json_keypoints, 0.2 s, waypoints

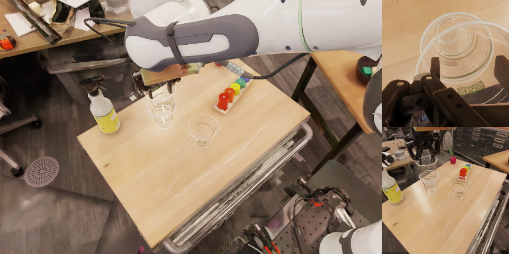R 650 145 180, -1 3 -100, 27 96 3, 56. Camera 209 385 768, 42 -34 -84, -62 -78 0
{"arm": {"points": [651.4, 141.2, 299.9, 639.8, 108.7, 178.9, 660.3, 181.4, 181.0]}}

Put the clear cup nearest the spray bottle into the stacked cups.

{"arm": {"points": [651.5, 140.2, 266.7, 642.3, 108.9, 145.2, 662.7, 181.6, 148.4]}}
